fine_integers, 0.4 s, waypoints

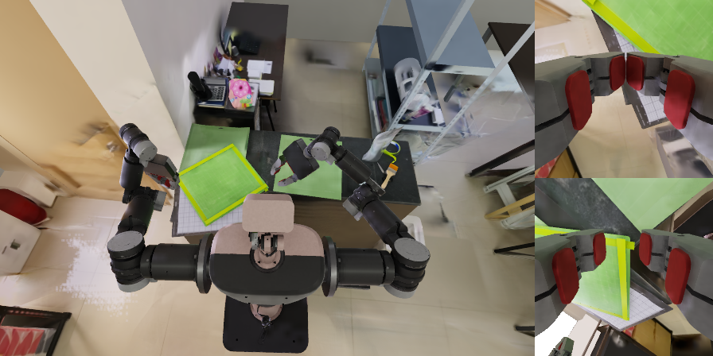R 480 -41 94, 9 42 -90, -79 -52 -32, 46. L 401 436 132, 7 -2 -100, -28 -96 0, 11. Camera -191 1 1250, 50 1 -87, 2 -100 1
47994,-4134,9399,-24170,12248,1617,4612,40094,43582,13233,30953,-4446,1151,1074

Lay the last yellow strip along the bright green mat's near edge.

43478,-11290,11839,-22928,16169,1801,5034,40089,43587,13225,30953,-4450,1148,1049
